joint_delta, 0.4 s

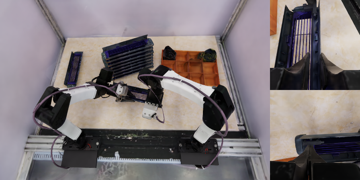R joints 50 93 76 -75 -11 -117, 193 -81 129, -18 11 -98, 25 97 6, 0. L joints -27 90 42 -1 66 56, 222 28 104, -19 -93 -30, -96 24 -15, 18. Camera -184 -40 956, 48 6 -88, 3 -100 -6

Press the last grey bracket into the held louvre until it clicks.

R500546502502498500500 L501500502496501501482
